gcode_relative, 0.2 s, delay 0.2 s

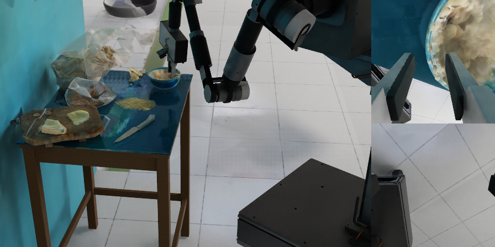R 454 -411 32, -2 0 -100, -1 -100 0, 82. L 588 250 85, 15 -7 -99, 89 -43 17, 22. Base. Head 32 43. Camera -723 1648 895, 59 -66 -47, -75 -66 0

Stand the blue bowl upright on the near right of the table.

T2 G91 G1 X1.9 Y1.0 Z-17.0 A-0.3 B0.2 C0.1 S21.6
